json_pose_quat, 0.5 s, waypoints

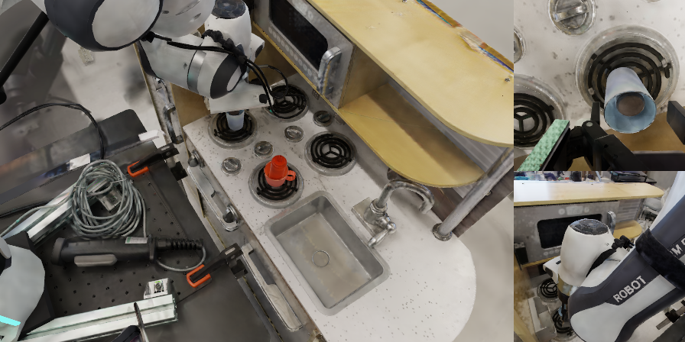R 551 243 85, 5 13 -99, -95 33 -1, 66. Camera 266 -373 883, 26 46 -85, 87 -50 0
{"arm": {"position": [0.551, 0.243, 0.085], "rotation": [0.058, -0.580, 0.812, 0.038], "gripper": 0.066}}

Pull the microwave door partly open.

{"arm": {"position": [0.548, 0.157, 0.175], "rotation": [0.115, -0.375, 0.919, 0.029]}}
